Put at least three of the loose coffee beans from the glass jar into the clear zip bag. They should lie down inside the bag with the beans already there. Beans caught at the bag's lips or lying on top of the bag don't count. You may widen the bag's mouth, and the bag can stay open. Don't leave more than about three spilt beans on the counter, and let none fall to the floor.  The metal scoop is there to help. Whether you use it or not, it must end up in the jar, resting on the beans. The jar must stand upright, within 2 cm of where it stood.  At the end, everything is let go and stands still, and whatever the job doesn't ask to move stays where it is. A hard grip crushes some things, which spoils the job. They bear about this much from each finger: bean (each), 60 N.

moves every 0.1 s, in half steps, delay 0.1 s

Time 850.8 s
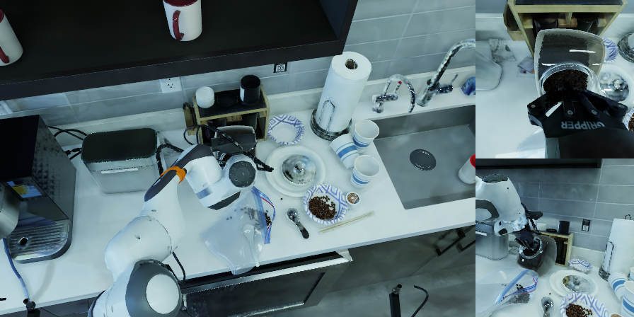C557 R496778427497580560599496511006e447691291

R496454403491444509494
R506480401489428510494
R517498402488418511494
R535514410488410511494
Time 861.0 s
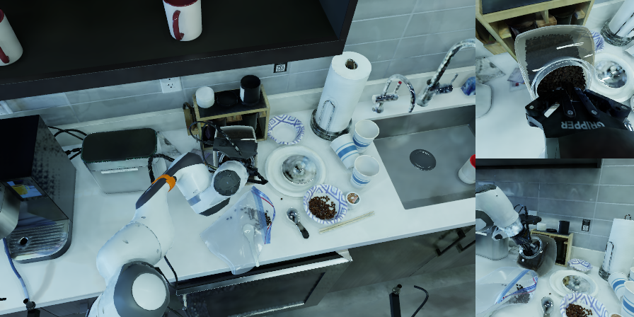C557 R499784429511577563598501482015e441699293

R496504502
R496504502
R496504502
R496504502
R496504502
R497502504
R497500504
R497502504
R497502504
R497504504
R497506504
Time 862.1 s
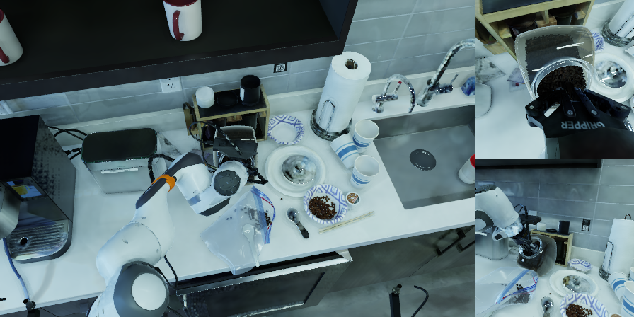C557 R499784429511576564598501483015e441699293

R497506504499496498485
R496506502499498498485
R496506502500498500487
R492506502498498501495
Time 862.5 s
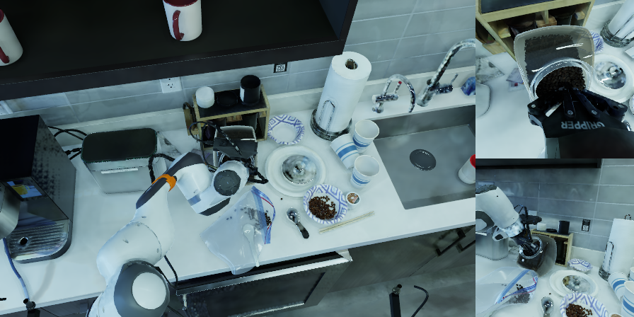C557 R499784430511576564599500483005e441699293

R493504499498498501495
R493504499498498501495
R493504499
R493504499
R495504498
R495504498
R495504498
R495504498
R495504498
R493504499
R495504498
R495504498
R495504498
R493504499
R496498497
R500492496
R500484496
R499476494
R497460486
R496444475
R491430455499488503495
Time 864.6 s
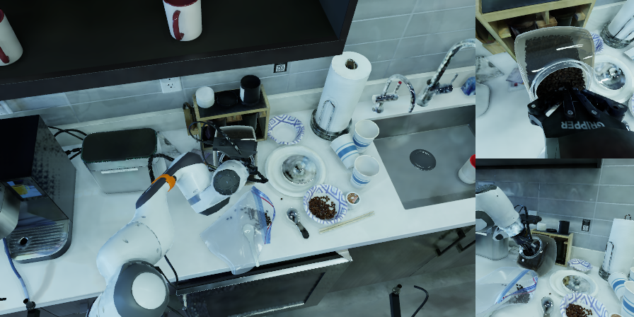C557 R499783430512576564599499484005e441699293

R485424431496478504495
R483438410492458506495
R482456399488442508495
R492480396485426510495
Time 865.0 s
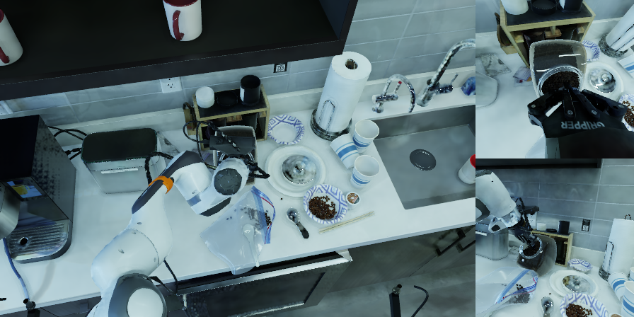C557 R498772425507575565600495495005e442694286

R502498398482416509495
R519514405482410509495
R530522413484408508495
R544530424487406509495
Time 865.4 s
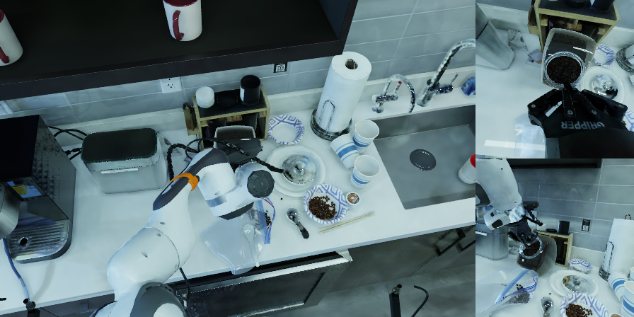C557 R500770414484580557594494534005e452682282

R556532434487406509495
R562532442488406508495
R563524452491406509495
R559518457495406507495
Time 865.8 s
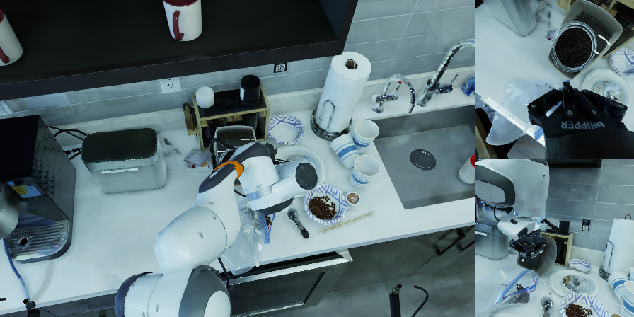C557 R510776405464585538569497572005e470673290

R560512459496404506496
R553510459497410504496
R553514458496416500496
R536526461495432498496
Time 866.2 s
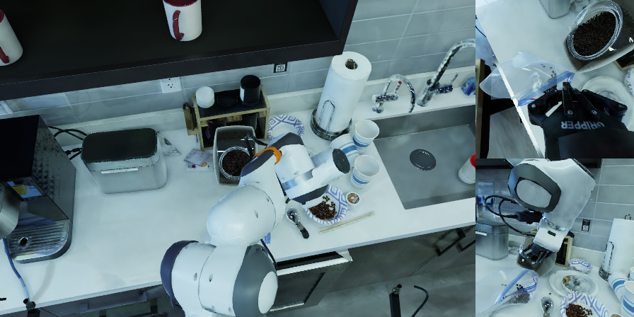C557 R521780400451585517530498595005e488671301

R525540465493444495496
R508554471492462493496
R497560477490476494496
R489558479491484496496
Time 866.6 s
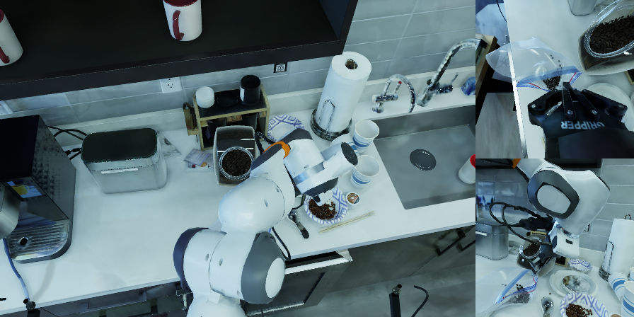C557 R524785397449586506506497600004e491675308

R487552484494490496496
R487544488496494500496
R489540492
R489540492
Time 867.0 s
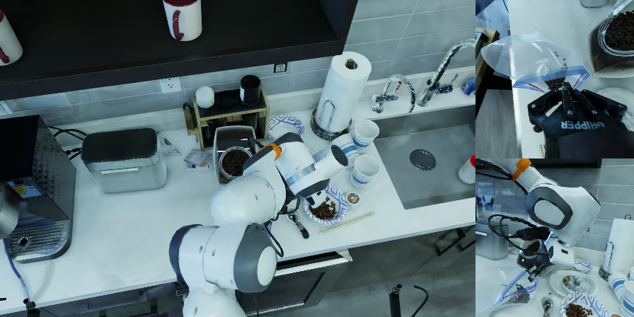C557 R521793396450586501501500600004e488678313

R489540492
R495528491
R500516491
R504506489
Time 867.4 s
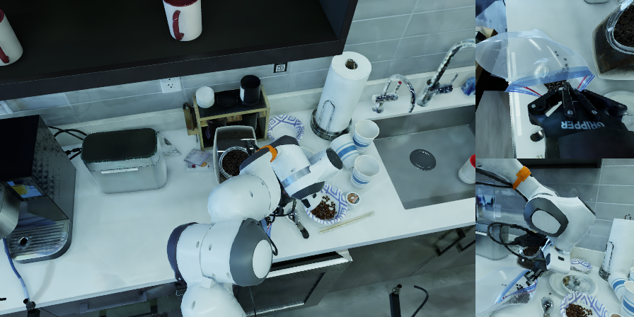C557 R519799396449586500501501600004e487681315

R506500490
R504498491
R504498491
R504498491
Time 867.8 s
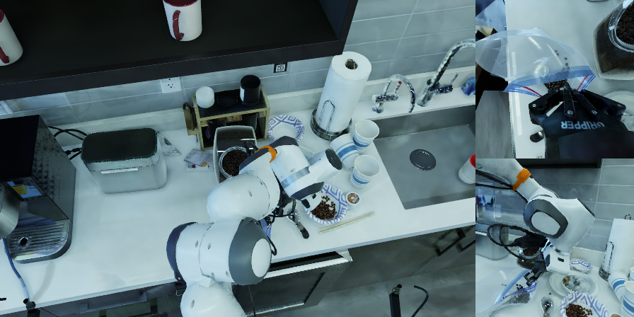C557 R519799396450586500500501600000e486681316

R500500500
R500500500
hold
hold
R512478501500500500514
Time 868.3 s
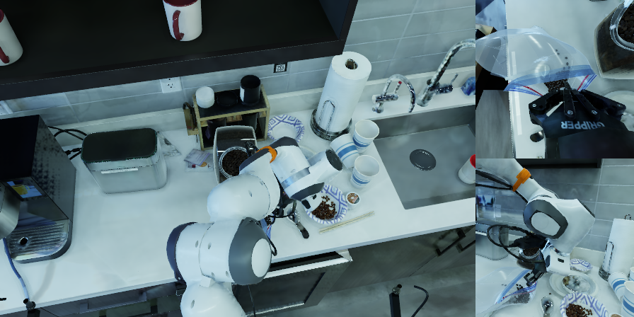C557 R519800396450586500500501600000e486681316

R523456502500500500508
R538434501500500500511
R545418500
R549410495497498504506
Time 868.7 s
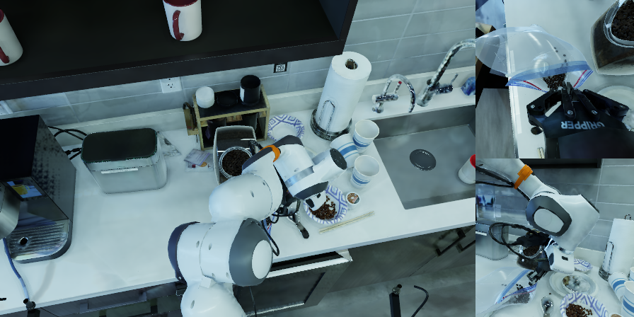C557 R523796397451587501501499600011e487681315

R552408492
R536432491495498503500
R518454491495498503500
R501474493492498502500
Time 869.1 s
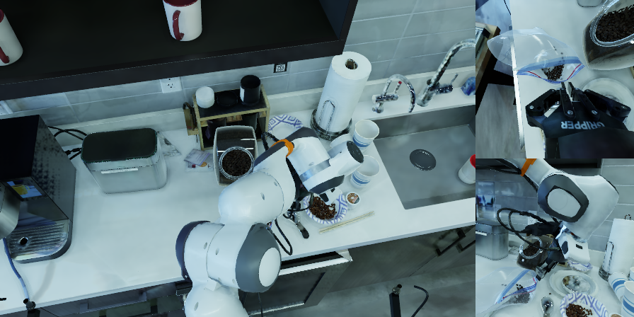C557 R531786397450587503501497600015e491678314

R493484490492498502500
R493486490491498500500
R494486492491498500500
R496488496494500501500
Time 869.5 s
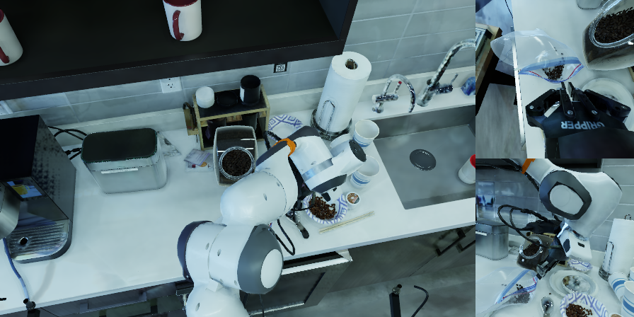C557 R531785396450586502500498600015e491678313

R496490497
R499494498
R501496497
hold
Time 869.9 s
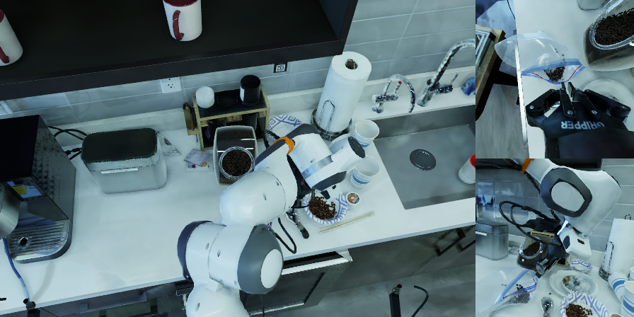C557 R531784396450586500500501600015e491678313

hold
R519498484499528494508
R534498469499554489508
R544500455498576483514
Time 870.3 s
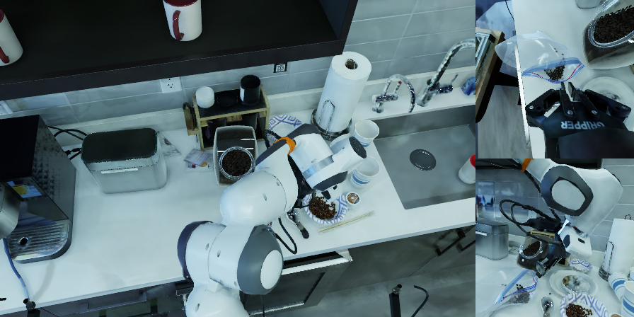C557 R533783395451587502507502600019e491677312

R540502446499586485507
R534508443500590487513
R535514444498592487507
R538526447495584487510
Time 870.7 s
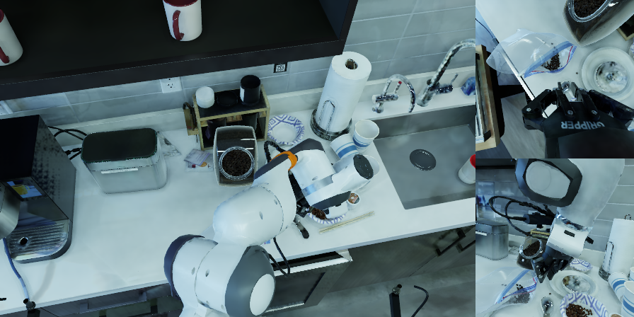C557 R541781388463592517546502589034e486671301

R544532449495576485500
R551544450494560483500
R555550450494550483500
R556558451496540484500
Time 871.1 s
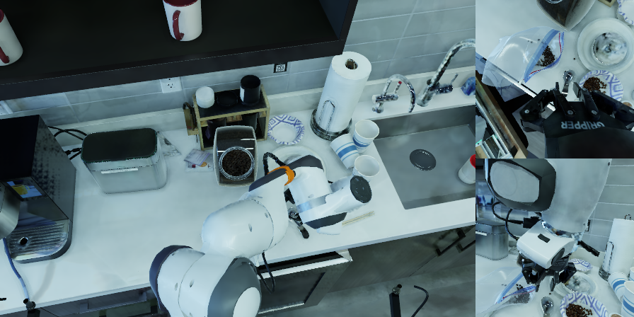C557 R546785381474593524576504565041e480671297

R556560451497534486500
R545548464498524487500
R533534477499516489500
R524520490499510489500
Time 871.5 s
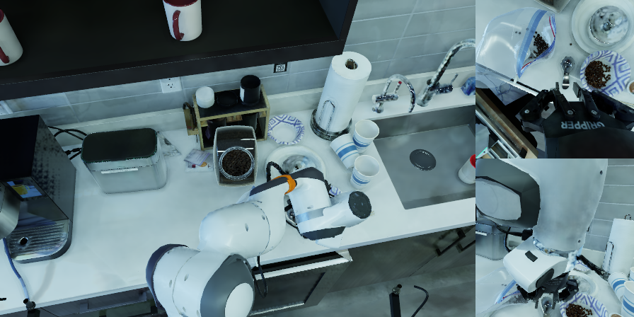C557 R551791376478594525583504556041e478672298

R518514495500508491500
R516512496500506491500
R516512496502504490500
R513512495500504491500
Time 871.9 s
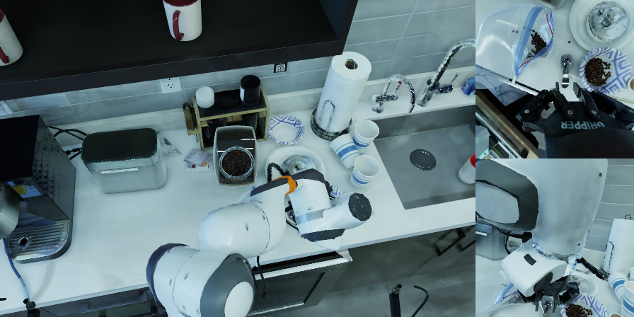C557 R552791375480595526585503553041e478673299

R511510495499502494500
R506506495
R504502498
hold
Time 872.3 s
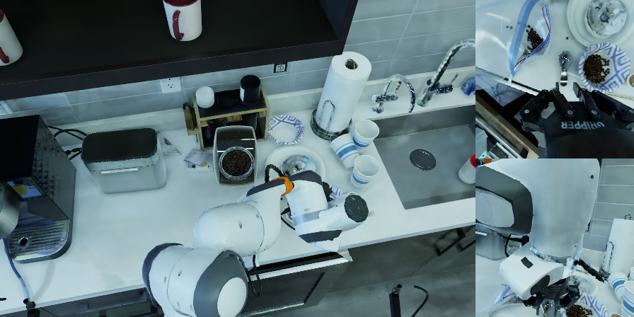C557 R553793375484595525585501552041e476674300

hold
hold
R499498503
R497498504
